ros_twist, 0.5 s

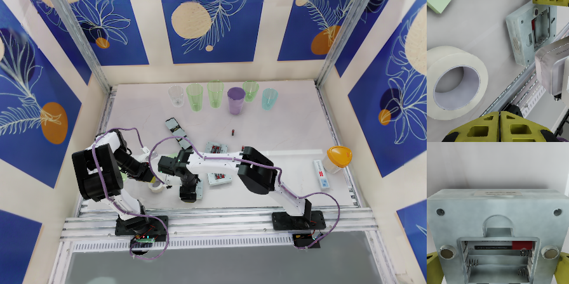R 144 116 28, 0 -1 -100, 100 -5 0, 81. L 159 266 84, -28 -61 -74, -31 -68 67, 0. Camera -203 24 971, 52 -1 -86, -3 -100 -1

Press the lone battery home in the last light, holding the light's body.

right_twist: {linear: {x: 0.001, y: 0.002, z: -0.004}, angular: {x: 0.00, y: 0.00, z: 0.00}}
right_gripper: {position: 0.093}
left_twist: {linear: {x: 0.000, y: 0.000, z: 0.000}, angular: {x: 0.00, y: 0.00, z: 0.00}}
left_gripper: {position: 0.000}
